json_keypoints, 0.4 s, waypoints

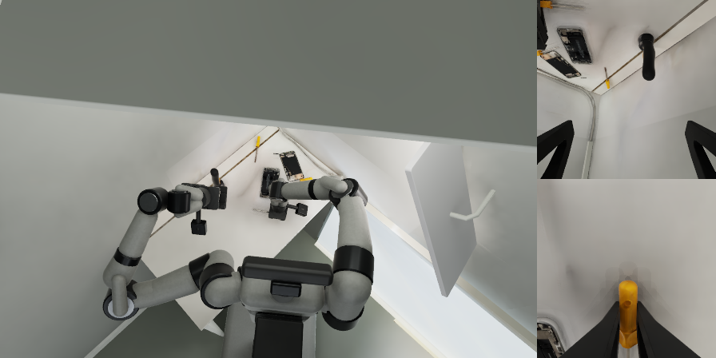R 357 21 17, 7 -3 -100, -99 8 -7, 13. L 274 247 319, 54 -4 -84, 1 100 -4, 89. Camera -149 34 1245, 47 3 -88, 10 -99 2
{"right": {"points": [348.5, 24.9, 136.6, 373.1, 20.1, 18.1, 340.8, 22.7, 15.7]}, "left": {"points": [209.3, 251.9, 419.9, 274.8, 301.5, 316.8, 274.0, 192.5, 321.7]}}

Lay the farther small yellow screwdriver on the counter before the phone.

{"right": {"points": [348.9, 24.5, 136.5, 385.0, 18.6, 18.8, 329.2, 23.4, 14.8]}, "left": {"points": [209.3, 251.9, 419.9, 274.8, 301.4, 316.8, 274.0, 192.6, 321.7]}}
